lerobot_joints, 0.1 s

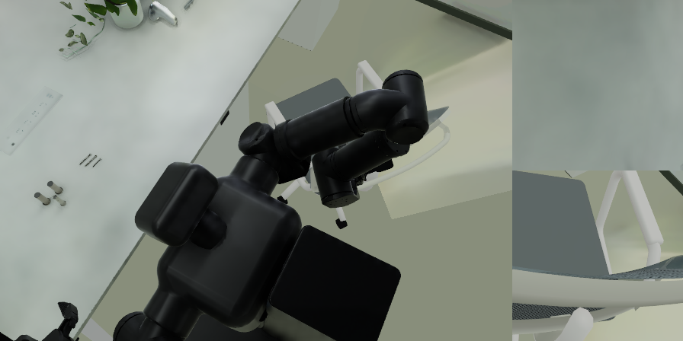R joints 132 -19 -8 -164 -160 -62 33, -176 -479 119, 5 -66 -75, -72 49 -49, 81. L joints 30 17 37 -149 15 64 -36, 369 346 111, 77 -21 -61, -25 -97 2, 108. Camera -170 139 1272, 19 -35 -92, -88 -48 0
{"right_j1.pos": 131.6, "right_j2.pos": -19.5, "right_j3.pos": -7.9, "right_j4.pos": -163.7, "right_j5.pos": -159.9, "right_j6.pos": -61.7, "right_j7.pos": 33.0, "right_grip.pos": 75, "left_j1.pos": 29.8, "left_j2.pos": 16.8, "left_j3.pos": 37.4, "left_j4.pos": -148.6, "left_j5.pos": 14.9, "left_j6.pos": 64.2, "left_j7.pos": -36.4, "left_grip.pos": 100}

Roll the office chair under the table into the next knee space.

{"right_j1.pos": 130.6, "right_j2.pos": -19.0, "right_j3.pos": -7.6, "right_j4.pos": -163.2, "right_j5.pos": -158.1, "right_j6.pos": -62.0, "right_j7.pos": 31.3, "right_grip.pos": 75, "left_j1.pos": 29.8, "left_j2.pos": 16.8, "left_j3.pos": 37.4, "left_j4.pos": -148.6, "left_j5.pos": 14.9, "left_j6.pos": 64.2, "left_j7.pos": -36.4, "left_grip.pos": 100}
